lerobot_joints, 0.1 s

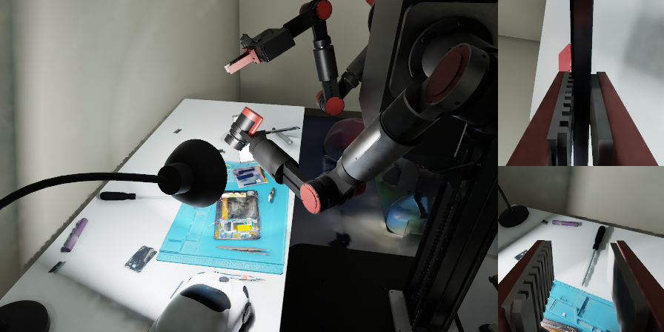R joints 129 -106 -95 -125 14 103 -2, 419 -89 344, 75 50 -42, 48 -86 -17, 26. L joints -110 -116 135 -61 -50 47 136, 385 -207 88, 1 -92 -40, -24 39 -89, 7. Camera 214 792 608, 15 -83 -53, -98 -18 0
{"right_j1.pos": 128.7, "right_j2.pos": -105.9, "right_j3.pos": -95.1, "right_j4.pos": -124.5, "right_j5.pos": 14.0, "right_j6.pos": 103.0, "right_j7.pos": -2.4, "right_grip.pos": 37, "left_j1.pos": -110.4, "left_j2.pos": -116.2, "left_j3.pos": 134.7, "left_j4.pos": -61.5, "left_j5.pos": -49.6, "left_j6.pos": 47.2, "left_j7.pos": 136.2, "left_grip.pos": 10}

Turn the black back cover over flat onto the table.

{"right_j1.pos": 128.7, "right_j2.pos": -105.9, "right_j3.pos": -95.1, "right_j4.pos": -124.5, "right_j5.pos": 14.0, "right_j6.pos": 103.0, "right_j7.pos": -2.4, "right_grip.pos": 38, "left_j1.pos": -111.2, "left_j2.pos": -115.9, "left_j3.pos": 136.1, "left_j4.pos": -60.8, "left_j5.pos": -49.3, "left_j6.pos": 47.1, "left_j7.pos": 143.5, "left_grip.pos": 0}
